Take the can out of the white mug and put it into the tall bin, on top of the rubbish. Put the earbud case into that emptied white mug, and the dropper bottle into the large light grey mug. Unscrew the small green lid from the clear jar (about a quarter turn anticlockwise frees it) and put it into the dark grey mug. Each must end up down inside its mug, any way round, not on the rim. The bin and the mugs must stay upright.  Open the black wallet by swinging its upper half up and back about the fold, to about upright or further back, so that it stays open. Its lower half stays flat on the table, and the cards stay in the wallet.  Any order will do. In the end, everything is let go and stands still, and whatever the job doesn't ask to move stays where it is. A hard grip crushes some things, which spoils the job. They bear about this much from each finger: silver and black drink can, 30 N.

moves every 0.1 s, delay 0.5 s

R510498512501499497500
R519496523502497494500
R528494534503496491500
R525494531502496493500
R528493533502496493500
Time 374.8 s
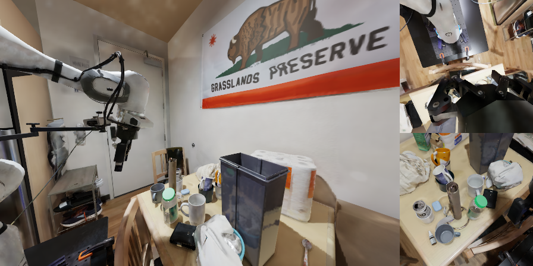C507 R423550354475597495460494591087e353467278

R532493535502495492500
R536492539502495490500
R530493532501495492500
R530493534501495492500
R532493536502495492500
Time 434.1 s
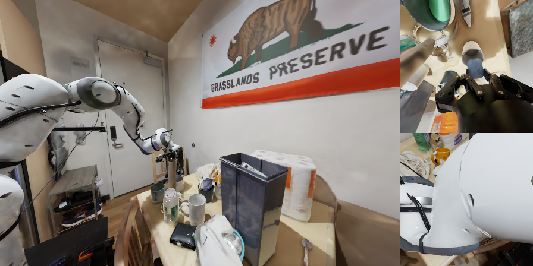C507 R462604450537593503486502599046e400483355

R499498506503497499490
R500498507502497499490
R500498508502498499490
R500498508502498499490
R500499507502498499490
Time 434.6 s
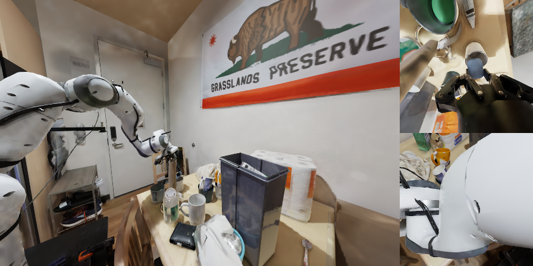C507 R461605447539592504486502599046e399482354

R500499506
R501500503
R501501502
hold
hold
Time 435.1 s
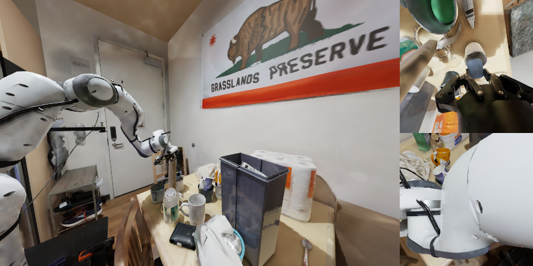C507 R461605448539592505485501599046e399481354

hold
hold
hold
hold
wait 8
R501506501
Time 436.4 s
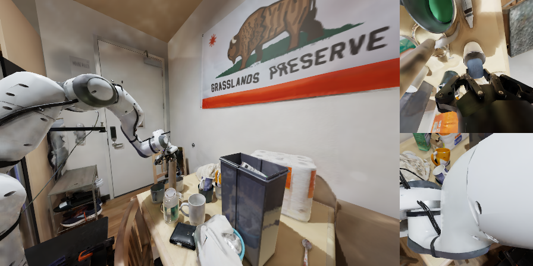C507 R461605449540591507484500599046e399482354

R500512500
R500516499
R500514499
R500512499
R500509500
R500509500
R500509501
R501509501
R501507501
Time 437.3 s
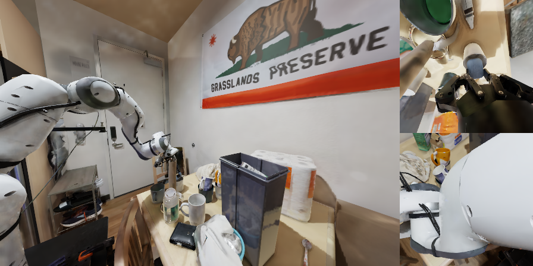C507 R461609449540591507484500599046e399483356

R501504501
hold
hold
hold
hold
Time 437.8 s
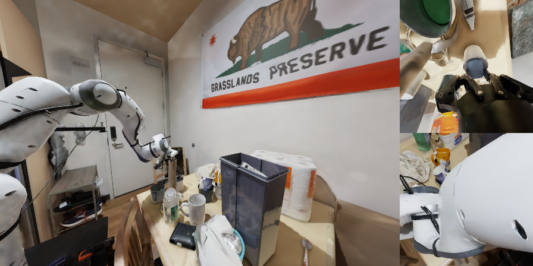C507 R461613449540592507484500599046e399485358

hold
hold
R500500499500500500514
R500500499500500500509
R500500499500500500509
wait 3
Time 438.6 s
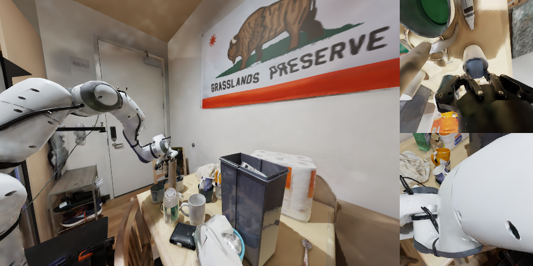C507 R461613449540591507484500599046e399485358

hold
hold
hold
hold
hold
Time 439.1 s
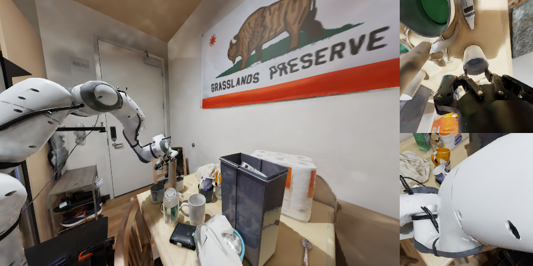C507 R462613449540591507484500599055e399485358

hold
R499493499
R499487499
R498474499499499501500
R496463498498499502500
R487471494492497509500
R477483490487495515500
R470496489484493521500
R469504491484492523500
R469508492484491525500
R470510495485491526500
R470512497485491527500
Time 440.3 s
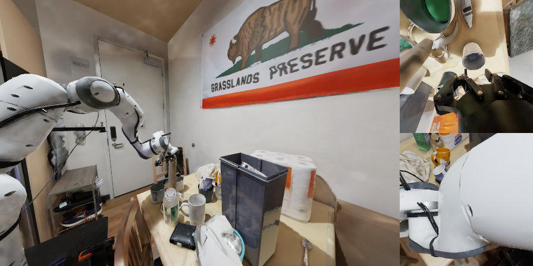C507 R461606450538592506484501599055e399483356

R470513499486491527500
R469513501487491528500
R468512502488491529500
R468511502489492528500
R471508503491493526500
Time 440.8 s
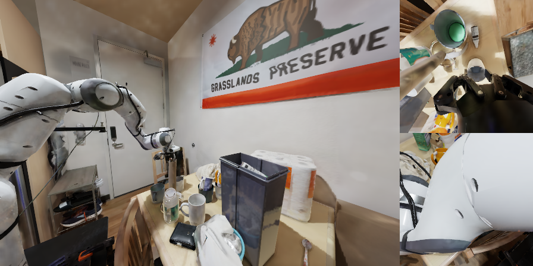C507 R450608445512599488473515595055e404485355

R474506504493493523500
R480502506495495518500
R482500506497496516500
R483498505497497516500
R482497503497497516500
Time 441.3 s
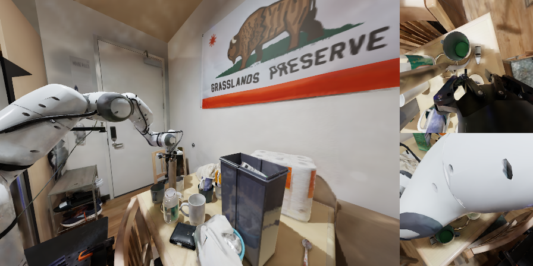C507 R441612442490596474461521590055e410492360

R483497503497497516500
R483498503498497516500
R483497503498497515500
R486496504499497513500
R488494504500498511500
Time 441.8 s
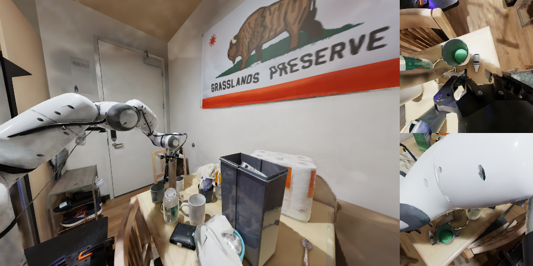C507 R437615442478591466455521587055e413500364

R490493505500499509500
R490492504501499508500
R491492503501499508500
R491492503501499508500
R493493502501499507500
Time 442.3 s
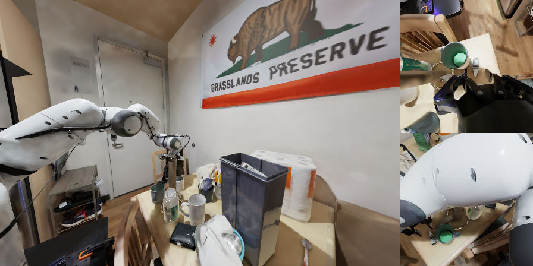C507 R434617441471588462451520585055e415505366

R496496502500500504500
R498499501
hold
hold
hold
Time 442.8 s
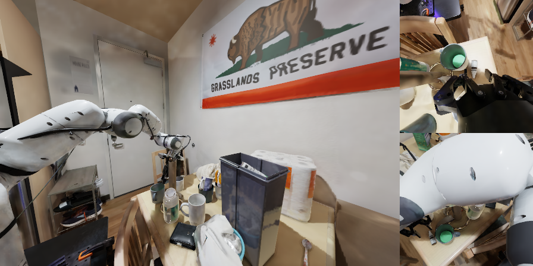C507 R432615442466586462449517584055e416507366

hold
hold
hold
R499508499500500499484
R498518498500500499484
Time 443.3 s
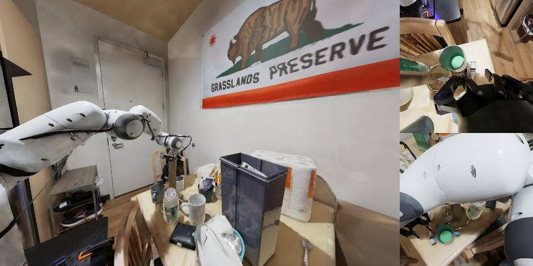C507 R431615443464585462448515584055e417508366

R497525497500500499488
R496531497
R496531498
R497529497
R498521498
R499517498
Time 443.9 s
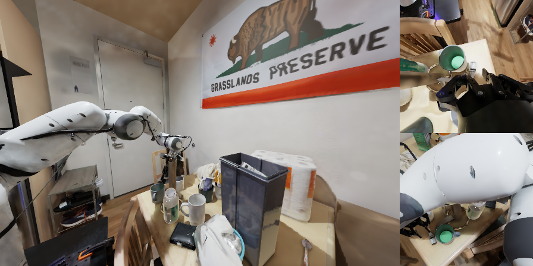C507 R431617442463585461448516584039e417509367

R499514498502499498500
R499514497502499498500
R500512498502499498500
R500512497502499498500
R500512497502500498500
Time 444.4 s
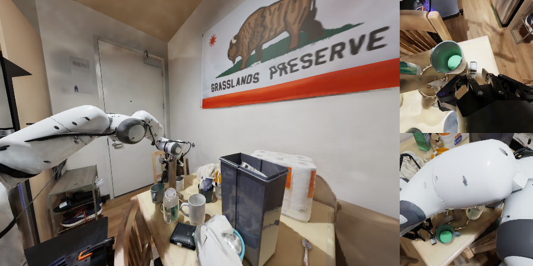C507 R429626441462584461449516584039e418512368

R499513497502500498500
R499513497502500498500
R500511498502499498500
R501508498502499498500
R501506499502499497500
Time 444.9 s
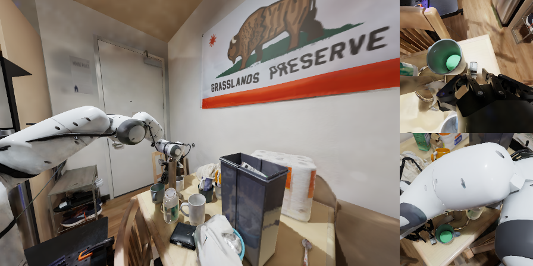C507 R428628440462584461448516584039e418513368

R501505499502500497500
R501505499502500497500
R502505499502500498500
R501503498
R502500497
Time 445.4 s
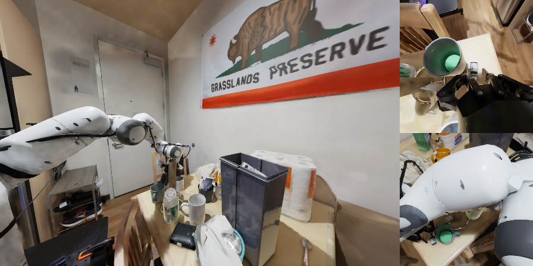C507 R428630440462584461448516584039e418513368

R502498497
R501496498
R501496499
R500497500
hold
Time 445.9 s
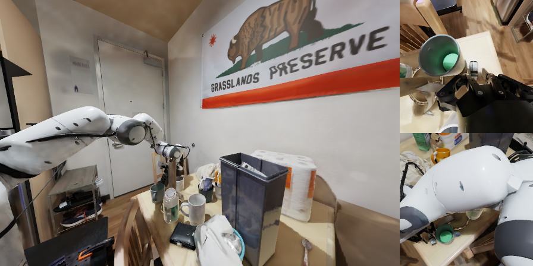C507 R428633440463585463449515585039e418513368

hold
hold
hold
hold
hold
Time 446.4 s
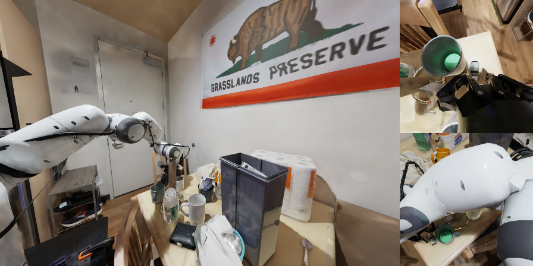C507 R428631439464586463449515585039e417511368

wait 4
R498503500
R496504500
R496504500
R497504500
R498503501
R499503501
R499503501
R499502501
hold
hold
hold
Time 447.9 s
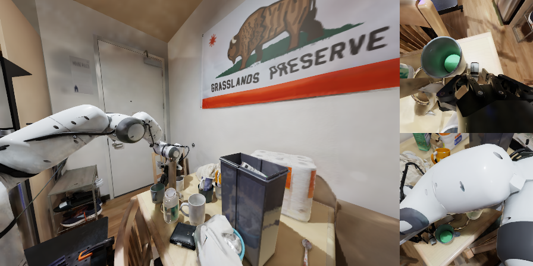C507 R427632439464585462448515584039e417511368

hold
R500500500500500500460
R500500500500500500460
R500500500500500500464
R500500500500500500474
R500500500500500500475
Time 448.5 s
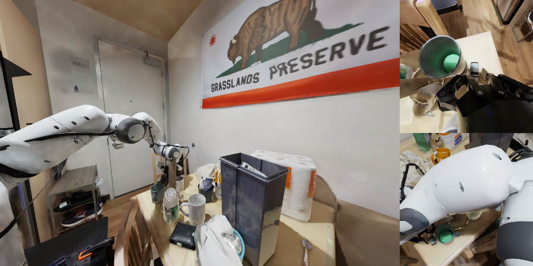C507 R427632439464585463449515584039e417512368

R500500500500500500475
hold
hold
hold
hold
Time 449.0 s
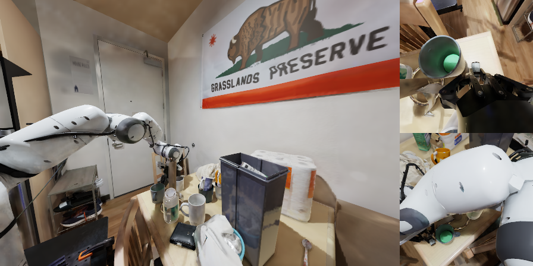C507 R427632439464585463449515584025e417511368

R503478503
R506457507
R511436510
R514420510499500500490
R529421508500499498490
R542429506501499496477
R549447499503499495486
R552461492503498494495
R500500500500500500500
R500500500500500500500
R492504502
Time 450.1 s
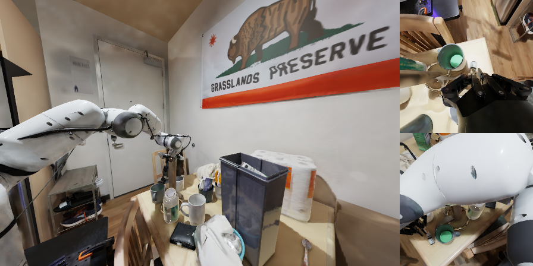C507 R434610445466588466449513585004e416506365

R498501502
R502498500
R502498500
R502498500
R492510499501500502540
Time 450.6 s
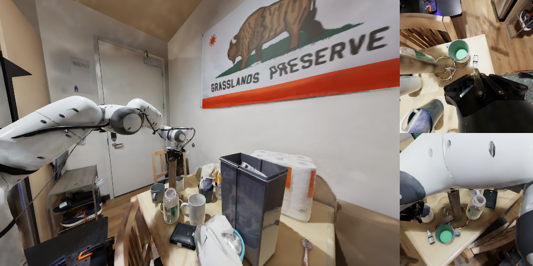C507 R441604446468589469449511585000e418503363

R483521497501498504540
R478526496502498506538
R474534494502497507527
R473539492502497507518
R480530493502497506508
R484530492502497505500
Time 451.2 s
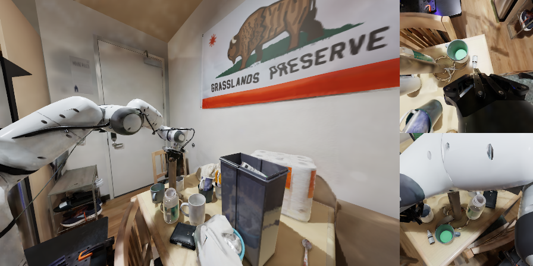C507 R440605446468590469449511586013e417503364

R488528493502498504500
R492521494502498503500
R492521494501499503500
R493520494501499502500
R494516496
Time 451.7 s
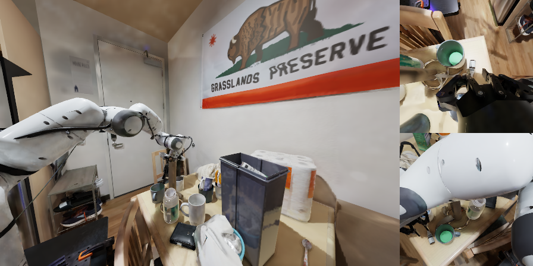C507 R432618444464588469447507584040e417505364

R494515496
R494514496
R494513496501499502500
R494510497501498502500
R494509497501498502500
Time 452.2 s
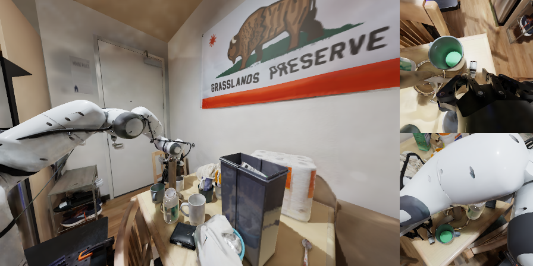C507 R430625442463588470447507584040e418507365

R495509497501498502500
R495510497
R495511497
R495509497
R496506498
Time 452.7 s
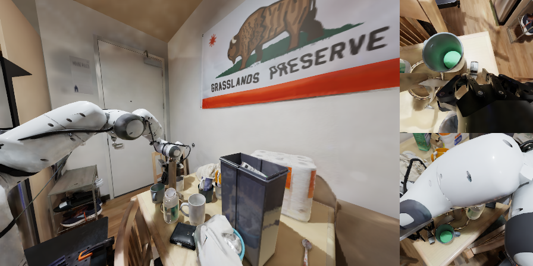C507 R430629441463588470447507584040e418508366

R496504499
R497502499
R497502499
R497502499
R497502499
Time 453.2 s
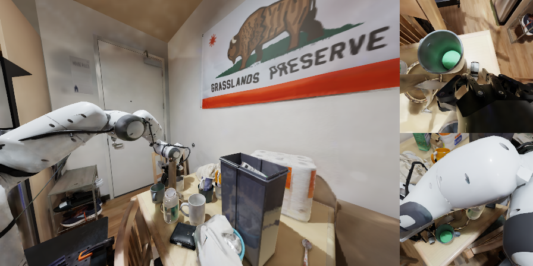C507 R429632441463588470447506584040e418509366

R498501500
hold
hold
hold
hold
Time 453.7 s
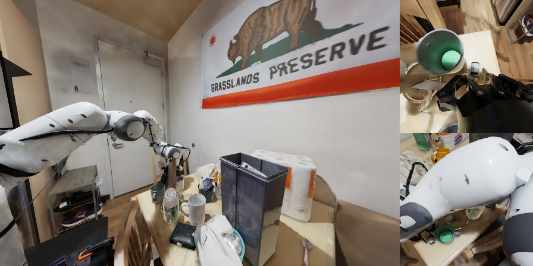C507 R428632441462588470446506584040e418509366

R500500500500501500460
R500500500500501500460
R500500500500500500463
R500500500500500500473
R499500500500500500474
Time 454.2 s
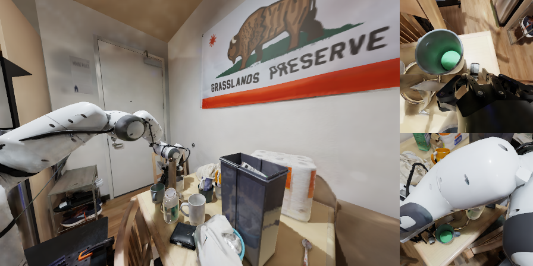C507 R428633441462587470445505584040e418509366

R499500500500500500474
R500500499500500500475
hold
hold
hold
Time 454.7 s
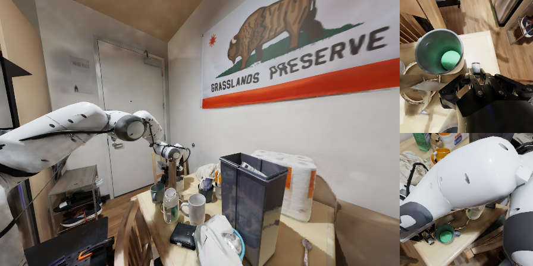C507 R428633441462587470446505584025e418508366

hold
R503488501
R505477503
R508457505
R510438506
R515425505
R519420504
R532427499
R544437495497499500490
R548452490498499499490
R549463486500499497490
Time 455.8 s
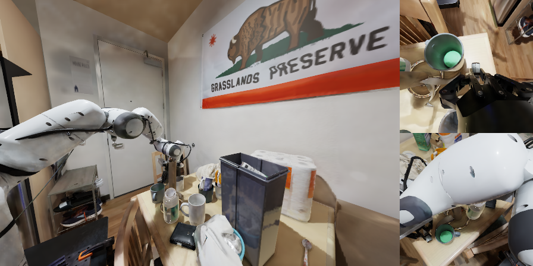C507 R431622443462588472446504584025e419505364

R546470483500498496490
R543472478501497495490
R542472474502497494490
R541472471503497493490
R540474467505497492490
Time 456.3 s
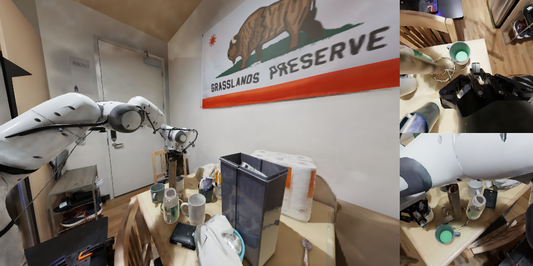C507 R443602443462588473447503585025e420500360

R540477465506497491490
R538479463507497491490
R536481460508497490490
R535483458508498490490
R533484457508498490490
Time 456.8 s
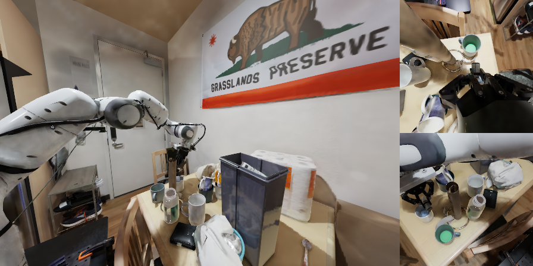C507 R461594437466592479447499585025e423495353

R531486454508497489490
R528489453508497488490
R526491453508497488490
R522494451508497488490
R520496450508497487490
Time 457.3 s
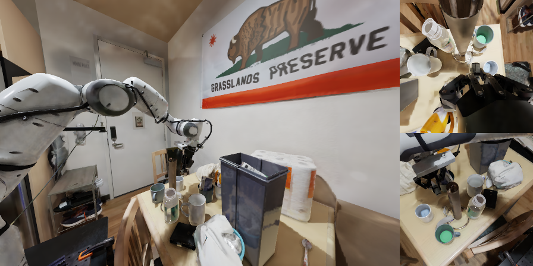C507 R475590427474596489446495584025e422486344

R518498449507497487490
R514501449507497487490
R511503449506496487490
R508504452505496487490
R504501463504497490490
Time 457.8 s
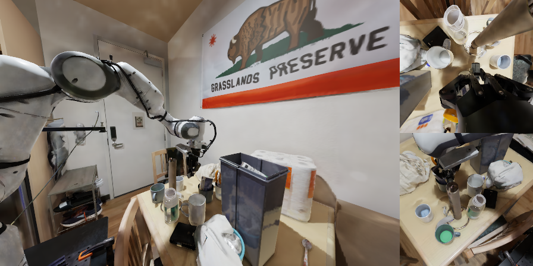C507 R488589411488599501443492582025e418475333

R502500469503497491490
R501499474502497492490
R502499477502497492490
R502499479501497493490
R502498482501498494490
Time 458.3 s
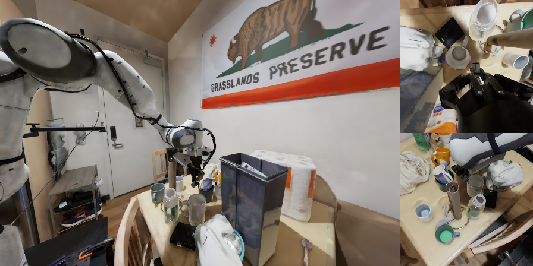C507 R494593396501600509441494580025e413470325

R503496485501498494490
R503495487501498495490
R503495487500497495490
R504495488500497495490
R504495488500497495490
